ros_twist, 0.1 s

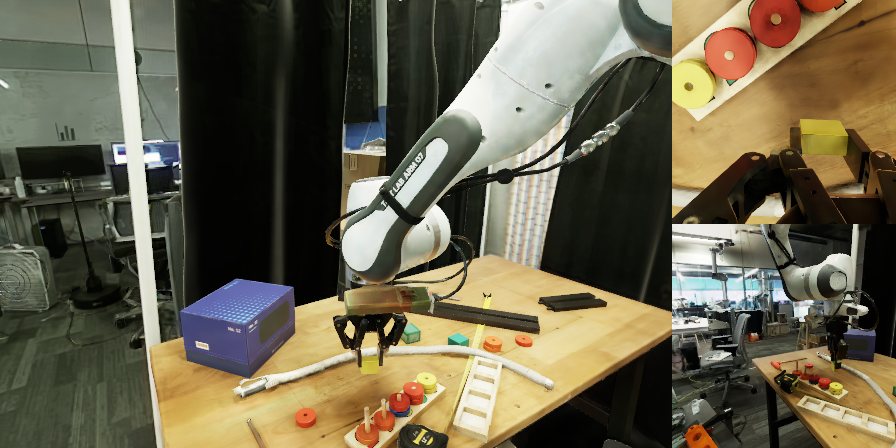R 552 -7 61, 2 1 -100, 61 79 2, 32. Camera 134 470 486, 70 -67 -24, -70 -72 -3

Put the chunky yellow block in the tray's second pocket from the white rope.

twist: {linear: {x: -0.100, y: -0.106, z: 0.032}, angular: {x: -0.01, y: 0.00, z: 0.74}}
gripper: {position: 0.000}
